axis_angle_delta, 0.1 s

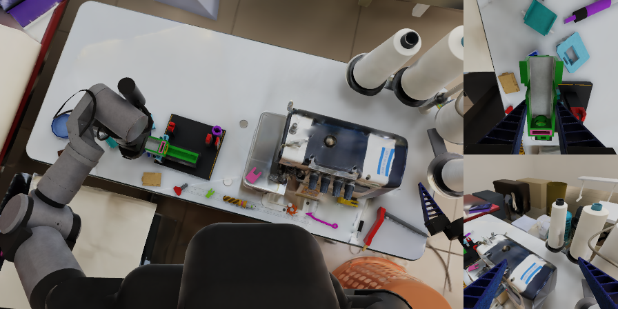R 243 -417 390, 89 36 -27, 38 -93 2, 103. L 371 230 110, 1 3 -100, 96 -30 0, 40. Camera 145 -1 1159, 18 0 -98, 0 -100 0

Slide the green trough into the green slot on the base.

left position: 0.3 -0.3 0.1; rotation: 0.81 -0.49 -0.32 0.7; gripper: 0.0
